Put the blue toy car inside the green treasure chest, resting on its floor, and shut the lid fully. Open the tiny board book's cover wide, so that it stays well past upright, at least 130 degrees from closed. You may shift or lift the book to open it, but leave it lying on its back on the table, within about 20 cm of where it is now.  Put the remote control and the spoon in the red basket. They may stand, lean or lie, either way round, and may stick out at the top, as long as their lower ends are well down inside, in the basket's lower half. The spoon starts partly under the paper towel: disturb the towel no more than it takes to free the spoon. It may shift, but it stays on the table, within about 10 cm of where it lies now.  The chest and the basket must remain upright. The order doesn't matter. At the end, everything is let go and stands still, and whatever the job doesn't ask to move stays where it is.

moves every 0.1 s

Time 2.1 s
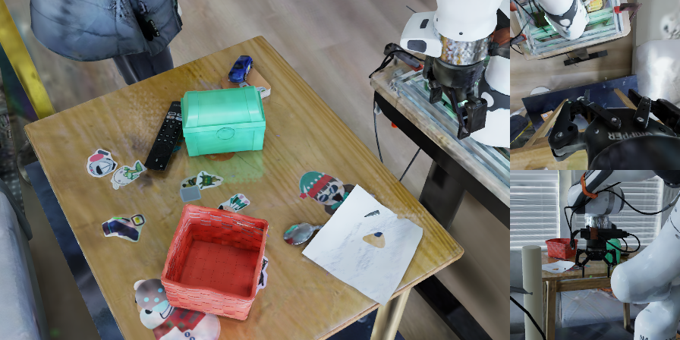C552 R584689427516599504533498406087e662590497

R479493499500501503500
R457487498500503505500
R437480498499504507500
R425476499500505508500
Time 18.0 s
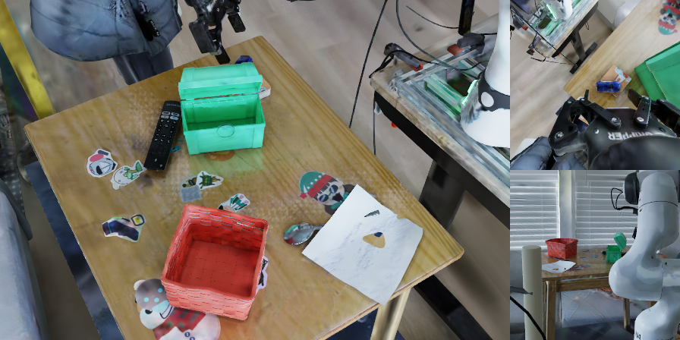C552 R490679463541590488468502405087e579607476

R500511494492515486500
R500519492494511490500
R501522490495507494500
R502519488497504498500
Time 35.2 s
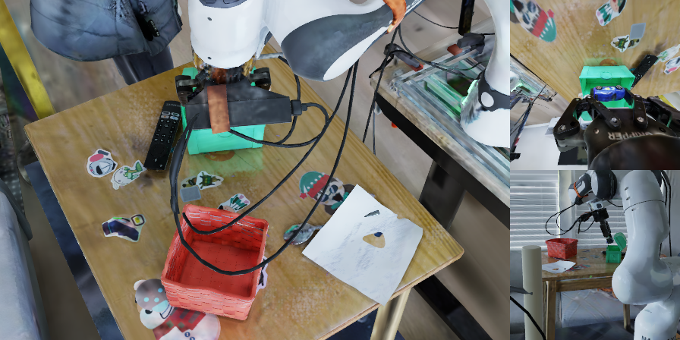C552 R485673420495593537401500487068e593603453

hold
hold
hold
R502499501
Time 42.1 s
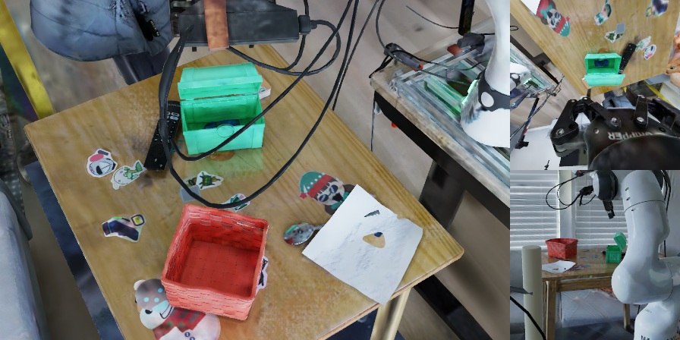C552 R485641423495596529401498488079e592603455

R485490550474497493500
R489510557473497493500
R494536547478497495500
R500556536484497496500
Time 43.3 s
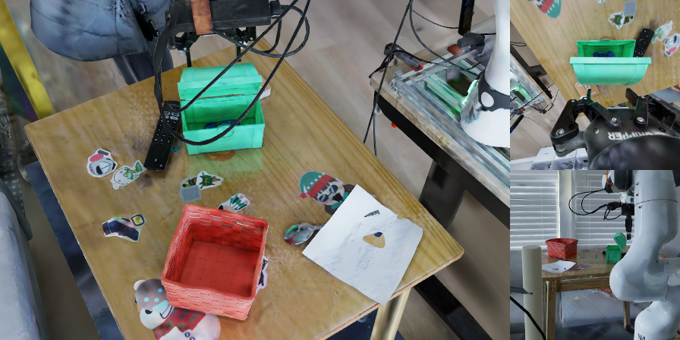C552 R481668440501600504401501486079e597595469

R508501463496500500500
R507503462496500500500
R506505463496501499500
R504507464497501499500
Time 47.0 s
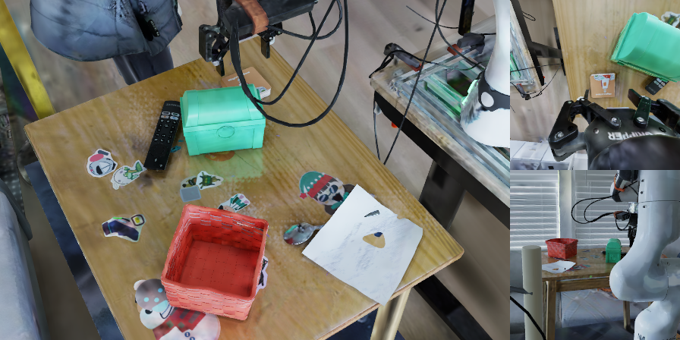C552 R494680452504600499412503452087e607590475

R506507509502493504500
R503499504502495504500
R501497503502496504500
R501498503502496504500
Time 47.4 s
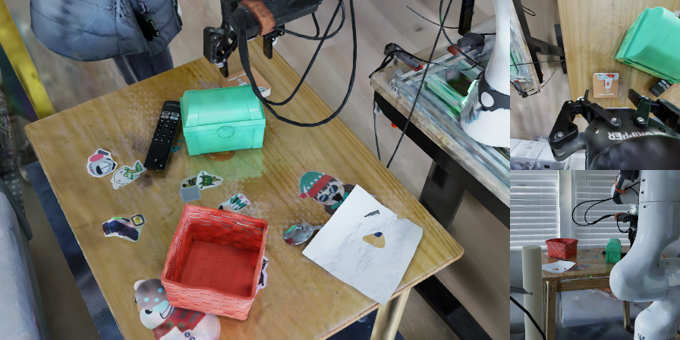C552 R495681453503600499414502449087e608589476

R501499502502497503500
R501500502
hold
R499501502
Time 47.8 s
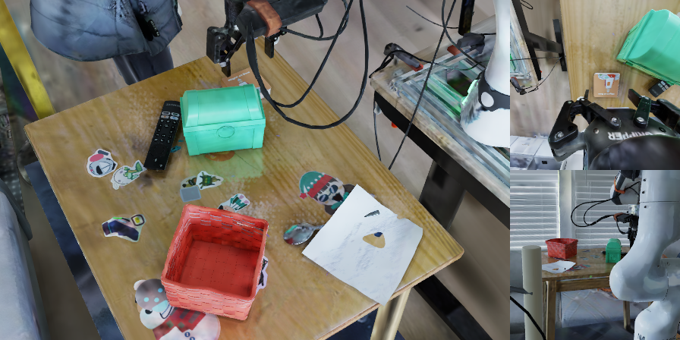C552 R495681453501600501415501447087e610588476

R499501502
R498501501
hold
hold
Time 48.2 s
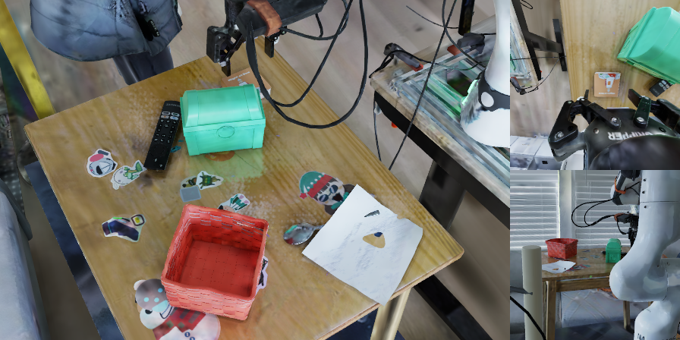C552 R495681453501600501415501447087e610588476

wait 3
R499511499
R498520499
R499524499
R499526499499501500500
R499523499
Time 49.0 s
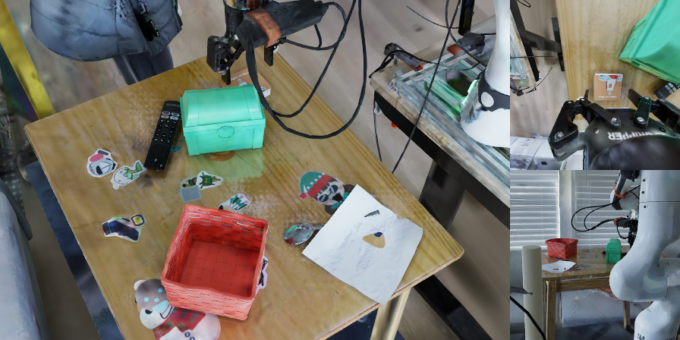C552 R495687453500600501415501447087e609589476

R499520499
R500516498
R500514497
R500512497
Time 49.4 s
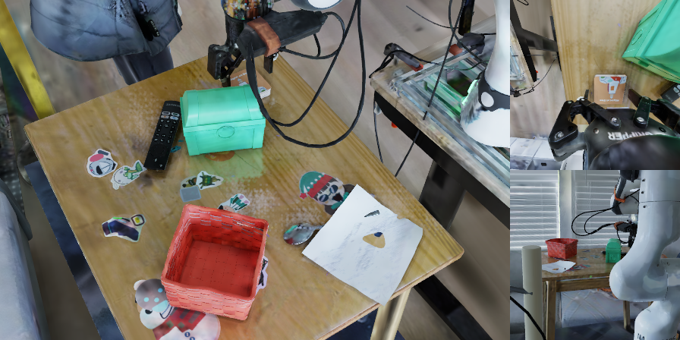C552 R495691454500600501415501447087e608589476

R500512497
R499513497
R499511497
R499508497
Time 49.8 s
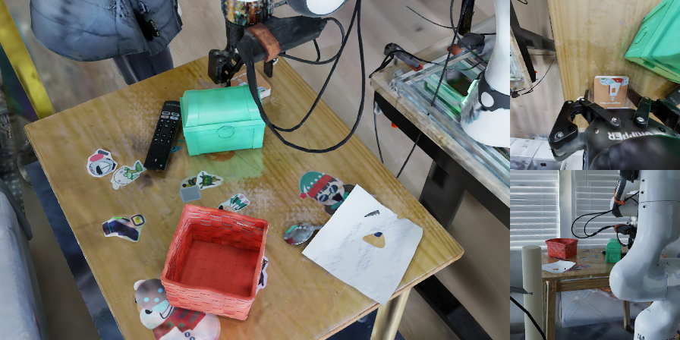C552 R495694454500600501415501447087e607589475

R500505497
R500503497
R500503497
R500502497
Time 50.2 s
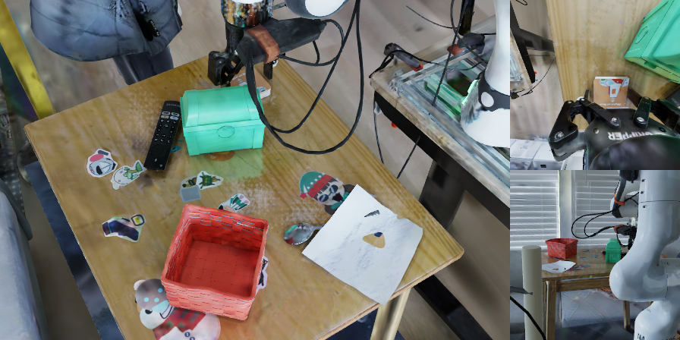C552 R495695453500600501415500447087e607590475

R500501498
hold
hold
hold
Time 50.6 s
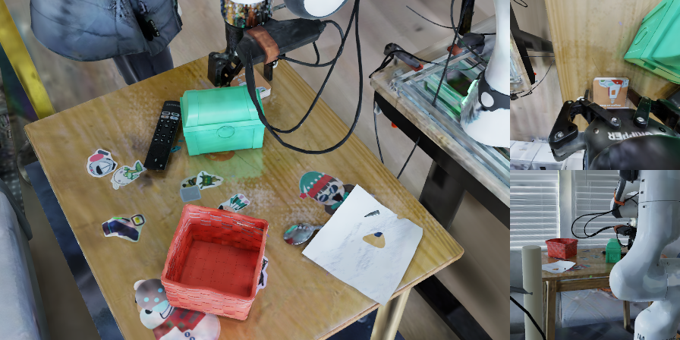C552 R495695453500600500415500448087e606590475

hold
R500500500501500500460
R500500500501500500460
R500500500501500500460
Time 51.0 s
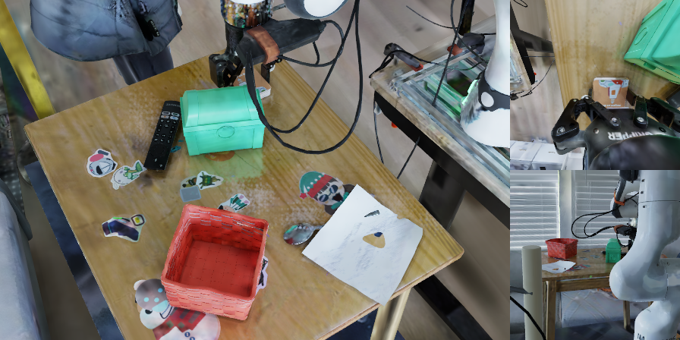C552 R495695453500600500415500448073e606590475

R500500500501500500460
R500500500501500500460
R500500500501500500460
R500500500501500500460
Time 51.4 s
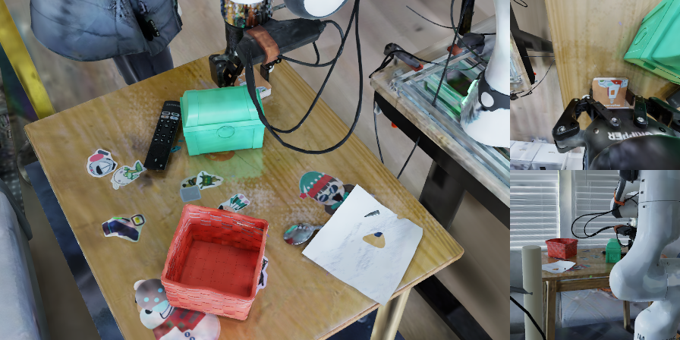C552 R495695453500600500415500448071e607590475

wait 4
R504498506500501500490
R509497513500502500490
R513497518500503500490
R517497524500504500490
R519498527500504500490
R520500527500504500490
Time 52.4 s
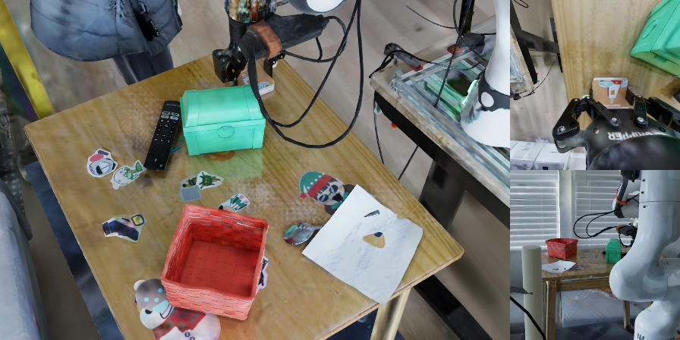C552 R497695457501600500414501449071e608589476

R517500521500503500490
R514500515
R511500511
R509500509
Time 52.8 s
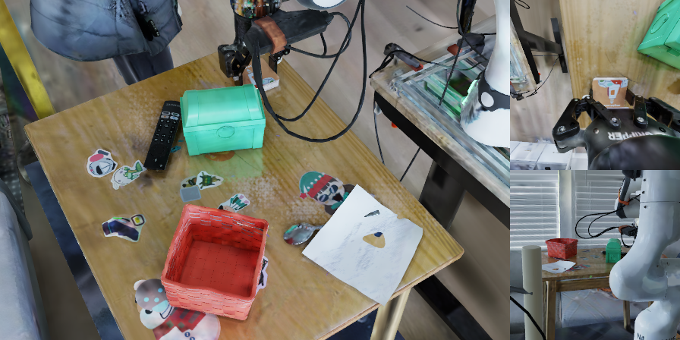C552 R499695459501600500413501450071e610588478

R508500509
R507500508
R505499506
R503499503
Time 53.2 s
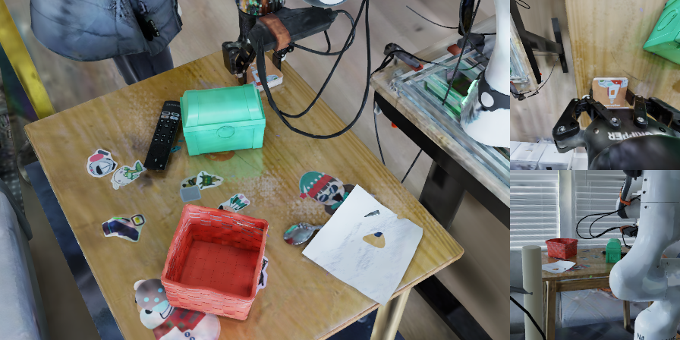C552 R501695461501600500413501451071e612587479

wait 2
R498499499
R498499499
R498499499
R498499499
R498499499
R498499499
R498499499
R498499499
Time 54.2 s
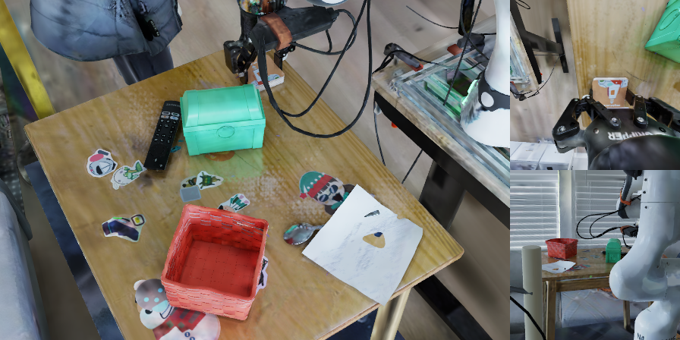C552 R502695462501600500413501451071e613587479

R498499499500500500517
R498499499500500500517
R498499499500500500517
R498500499500500500510
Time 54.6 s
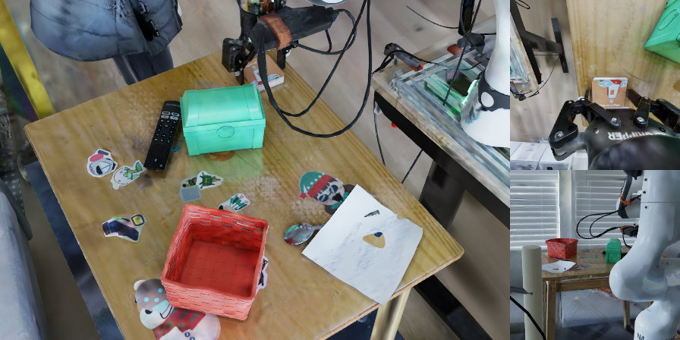C552 R501695462501600500413500451087e613587479

R498500499
hold
hold
hold
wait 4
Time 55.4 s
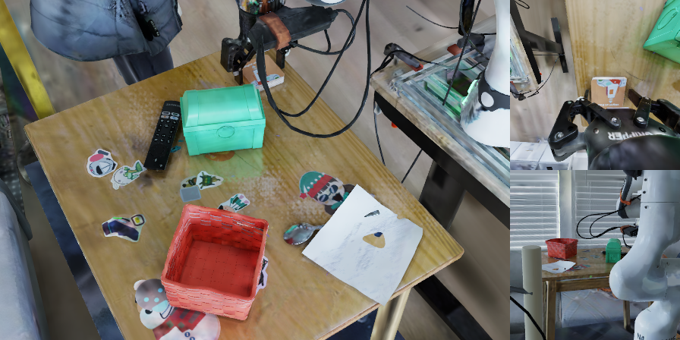C552 R501695462501600500413500451088e612587479

R500484499499500501500
R500468499499500503500
R502462499494500511500
R507461500489500519500
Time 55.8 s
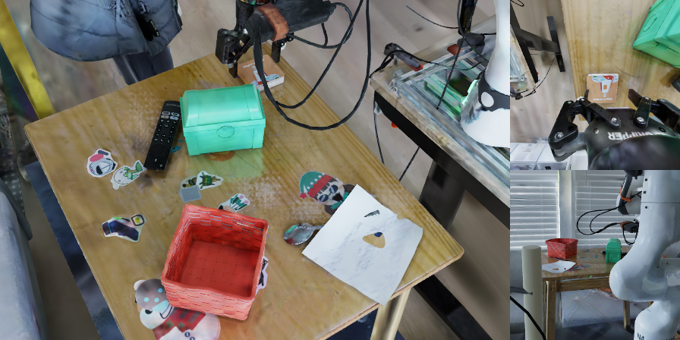C552 R497688461494600498413494451088e615587480

R513466502485500525500
R520472504482500528500
R526476506480499529500
R528479508480498529500
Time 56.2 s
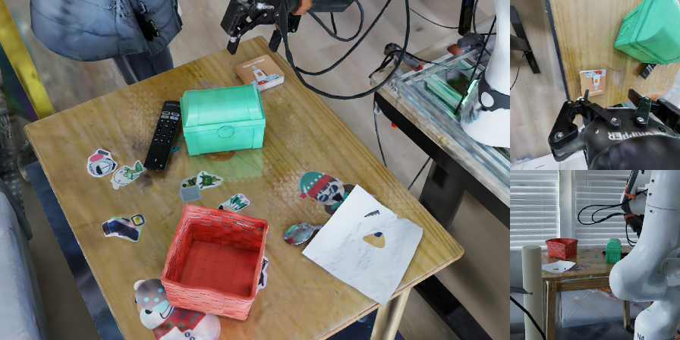C552 R496679461467593484418463456088e630584487

R527481507481498530500
R525482504481498530500
R523489501486498521500
R522495499492498512500
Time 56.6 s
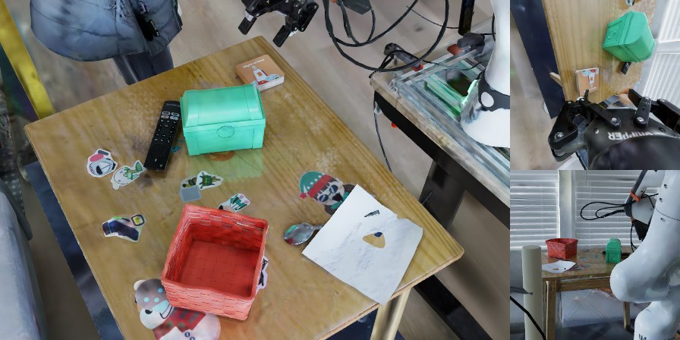C552 R499674463444578471432437463088e642585496

R517498499495498506500
R512498499497499504500
R509500501498499503500
R508501502
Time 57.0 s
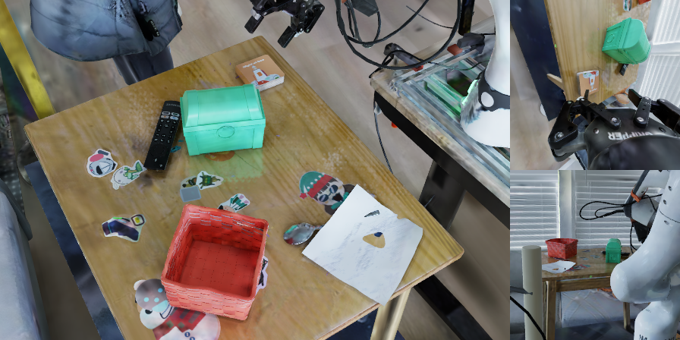C552 R501674462442576469434435463088e644586498

R507501502
R506500501
R503499500
hold
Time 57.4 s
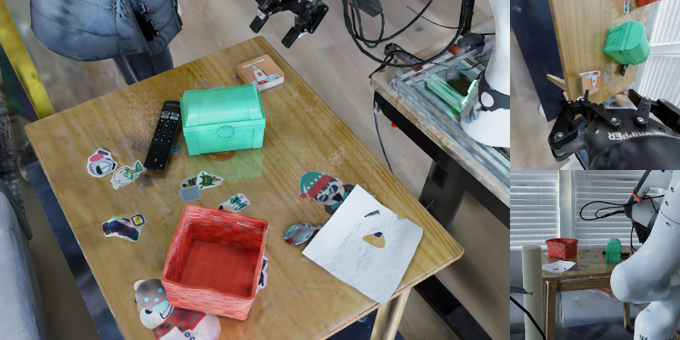C552 R503674463441574468435433464088e646586500

hold
hold
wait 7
R499514501
R499525501500499499500
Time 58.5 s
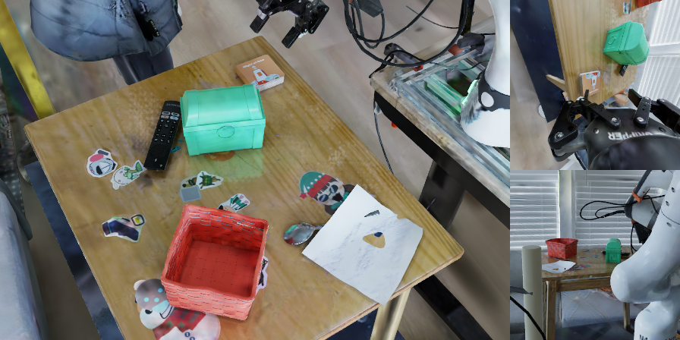C552 R503675463441574467435433464088e645586501

R500533501
R501528501
R500524500
R499519499
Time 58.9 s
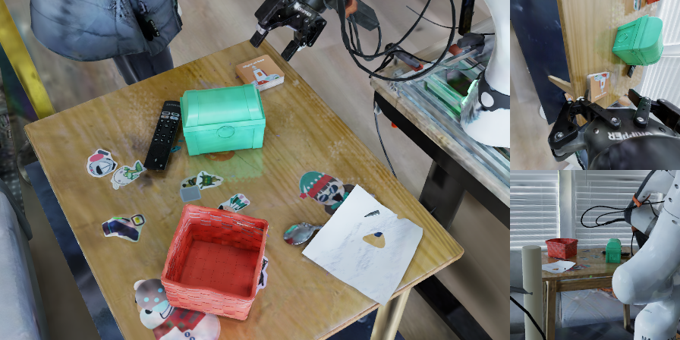C552 R503683463442575467435434464088e640586502

R498517499
R499513499
R497509498
R495505496
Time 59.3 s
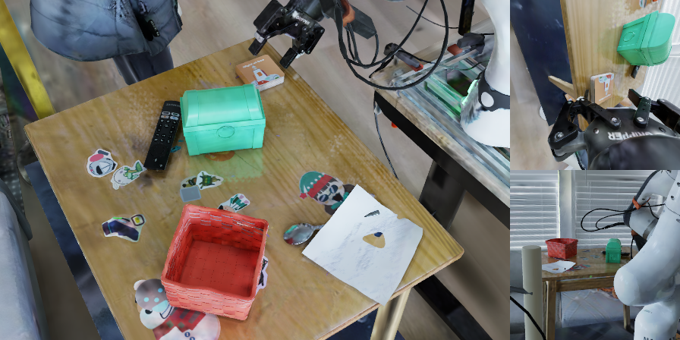C552 R503687463442575467435434464088e636586503

R493502495
R491500495
R488499495
R489499497
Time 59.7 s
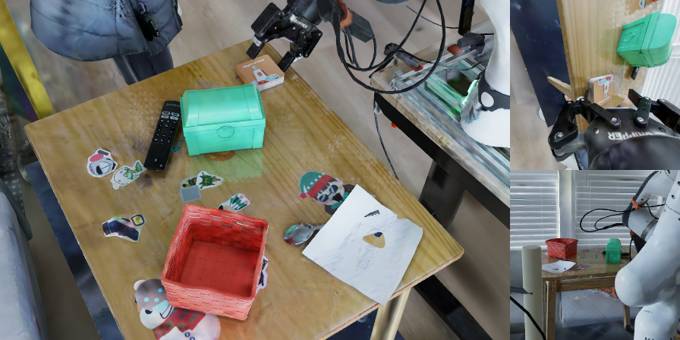C552 R501687461442575467435434464088e634586502

R491499498
R494499500
R495498500
R496498500
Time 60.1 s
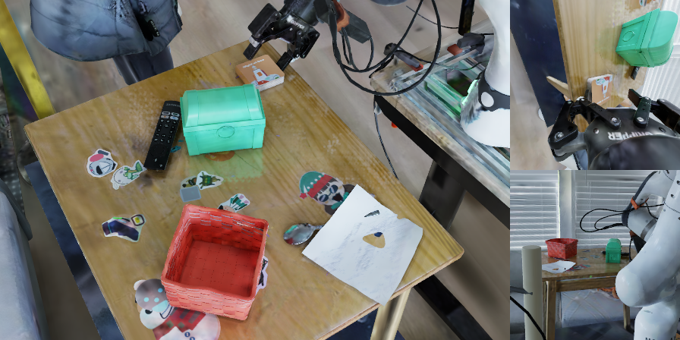C552 R500687461442575467435434463088e632586502

R497498500
hold
hold
hold
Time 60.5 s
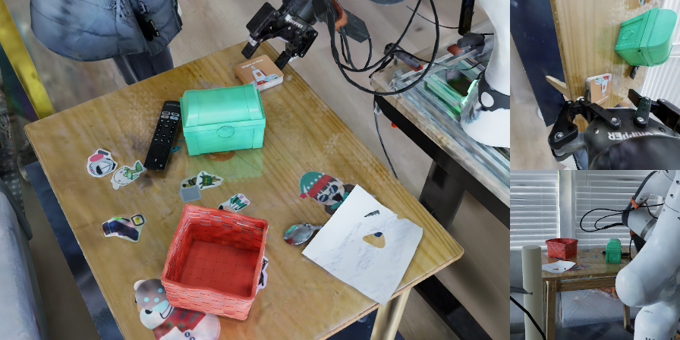C552 R499687461442575468435433463088e632586501

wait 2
R499498498
R498495497
R496493496
R496491495
R496491495
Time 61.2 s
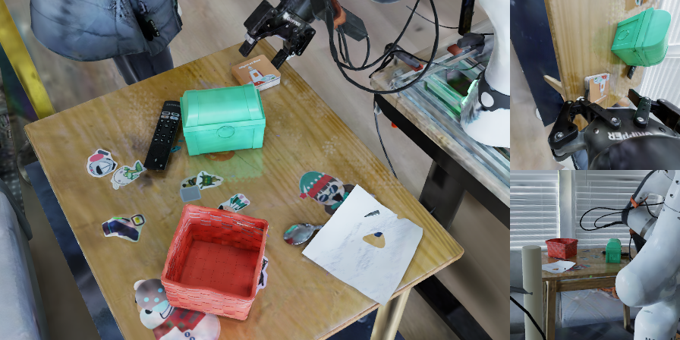C552 R498685460441574467436433463088e632586501

R496491496
R496492497
R497492497
R497492497
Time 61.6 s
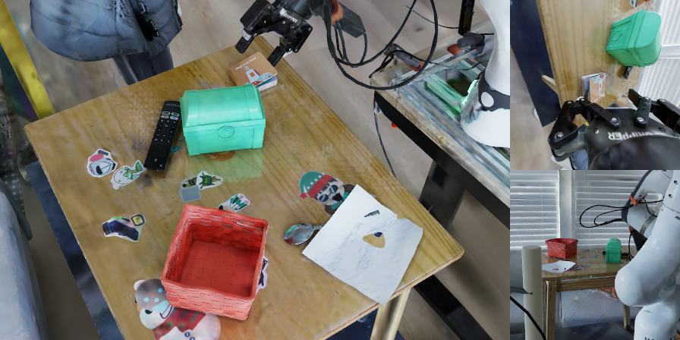C552 R496682459441574467436432463088e632586500

R497492497
R497492498
R496492498
R498495499
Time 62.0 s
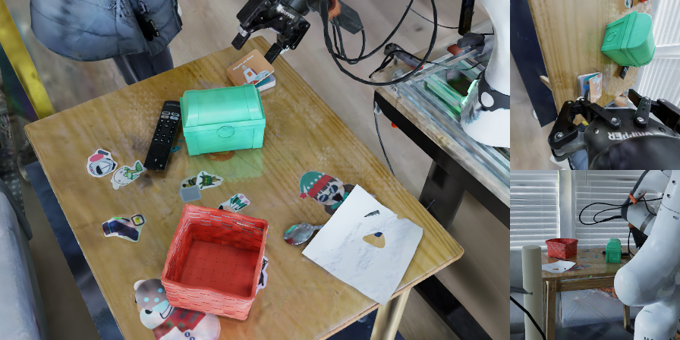C552 R495679458441573466436432463088e632585498

R500498500
hold
R502501501
R502501501
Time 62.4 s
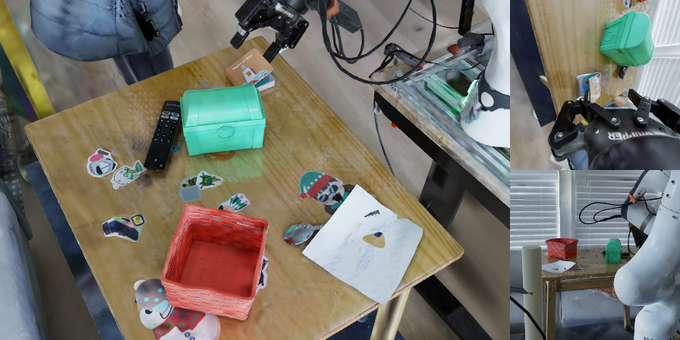C552 R494679458441574467436432463088e632585498

R502501500
hold
hold
hold
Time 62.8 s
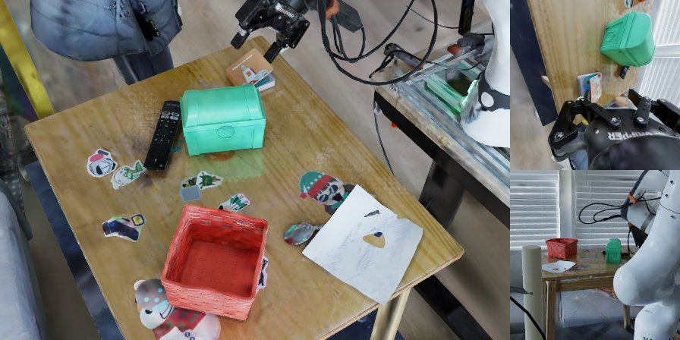C552 R495679458442575467435434463088e633585497

hold
hold
hold
R500505500
R500510500
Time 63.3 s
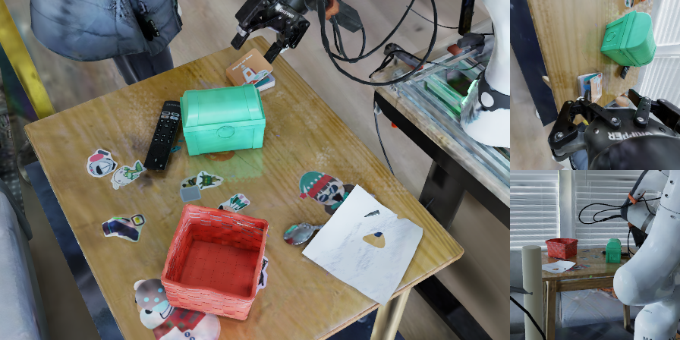C552 R495680458442575467435434463088e633585497

R500513500
R499515499
R496511498
R493507497
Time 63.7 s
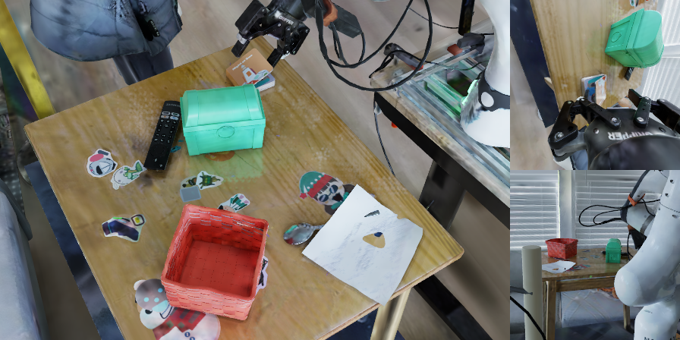C552 R495683457444576467433435463088e630585497

R488501496500500503500
R485496495500499503500
R482490494501499503500
R481487493501499503500
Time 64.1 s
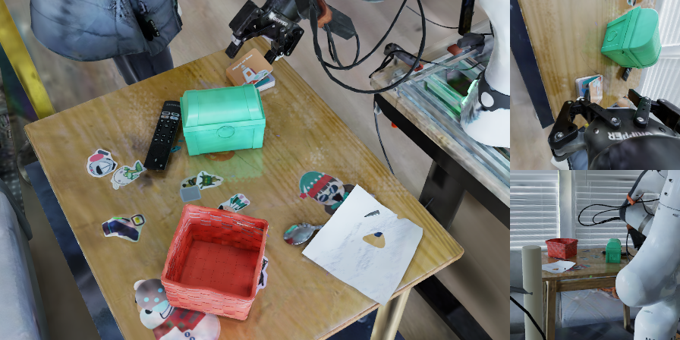C552 R492682456443575467434434463088e628585496

R481484491
R482481488
R480482487
R479483487
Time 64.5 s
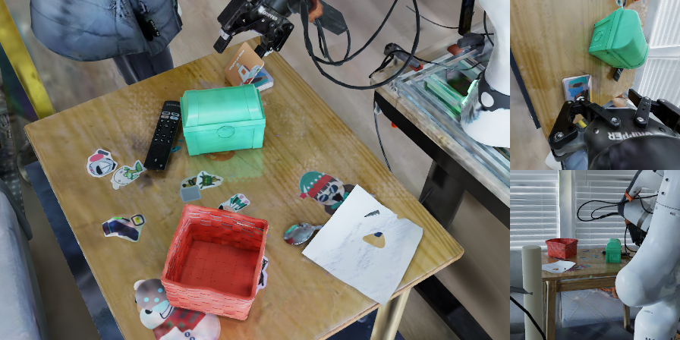C552 R487676452443574466436433462088e626585493

R476489487
R474493487
R472499485
R470504483
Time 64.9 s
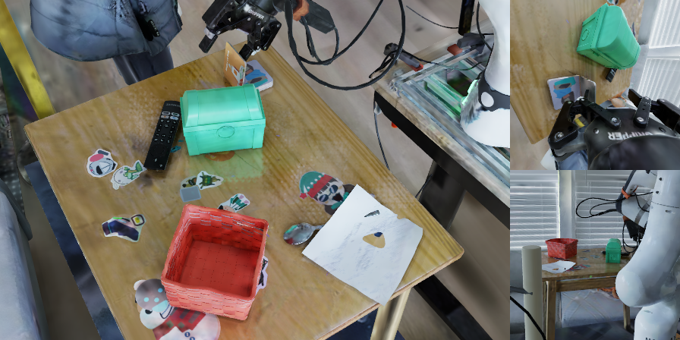C552 R480674449443575466435434462088e622585487

R476505486
R478508489
R480509492
R482508493
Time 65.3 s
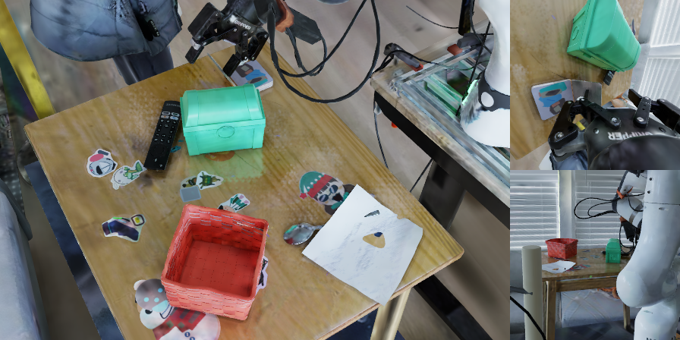C552 R475677445443576467434434463088e616586480

R484507494
R487506495
R489505496
R490505496
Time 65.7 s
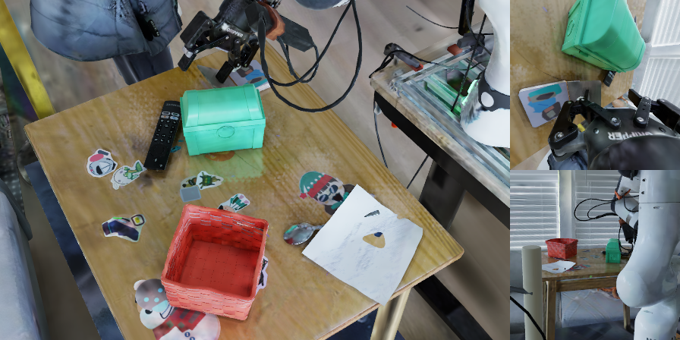C552 R472680444444576467434435463088e613588475

R491505496
R492505496
R493503497
R495500497
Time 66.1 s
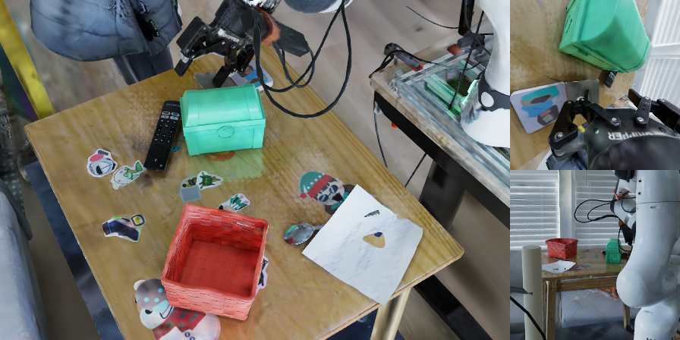C552 R471682443444576468434435462088e611588472

R496498498
R497497498
R498497498
R499497499
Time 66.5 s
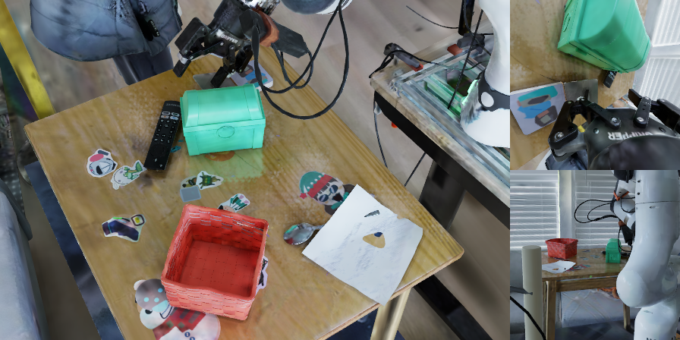C552 R470682443443576467434435462088e611589471

R499497499
R500498499
hold
hold
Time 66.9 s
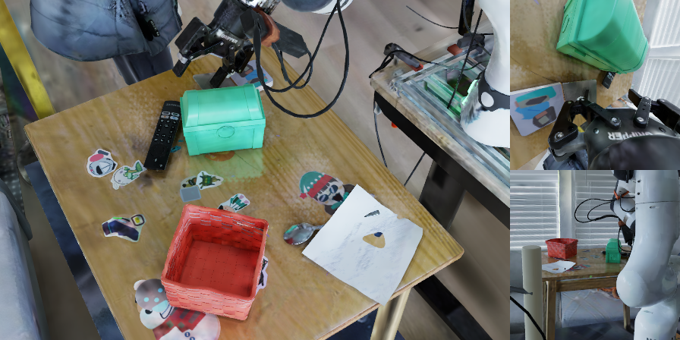C552 R470681443443575466436434462088e611589471

hold
R500499502
R500500502
hold
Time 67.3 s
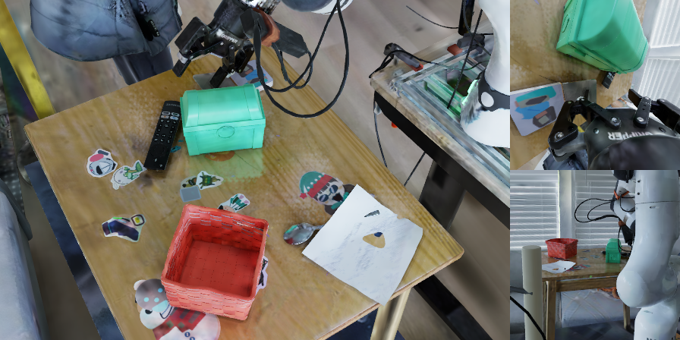C552 R470681443443575466436434462088e611589471

hold
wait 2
R500481502503497501500
R500463504506494501500
R492464502514486502500
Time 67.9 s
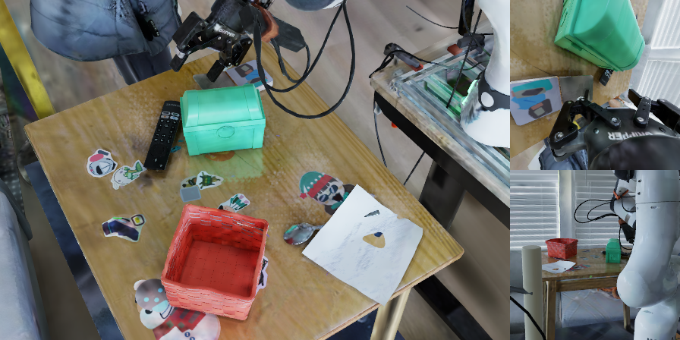C552 R468677444442576469439435455088e611588472

R487474498519479502500
R483488493524474501500
R478499491528471501500
R475505488531470500500
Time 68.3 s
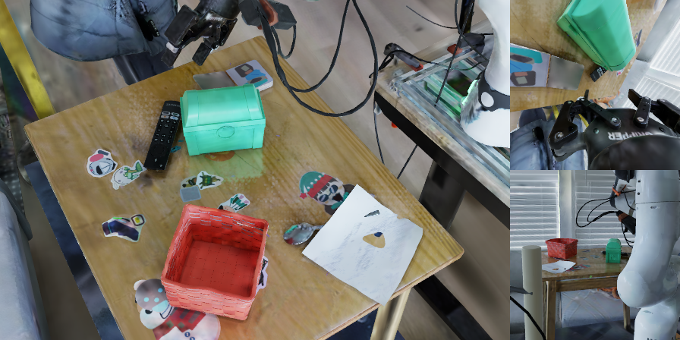C552 R464670440447580471457445429088e610589471

R472509487533469500500
R473510484533468499489
R474509482532467499489
R476508480531467498485
